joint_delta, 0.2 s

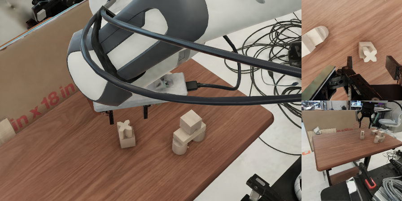R joints 6 24 -6 -120 3 144 28, 587 -2 90, 1 0 -100, 50 87 0, 58. Camera 187 302 751, 47 -42 -78, -67 -74 0

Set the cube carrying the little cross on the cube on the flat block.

R504519497521504492500499
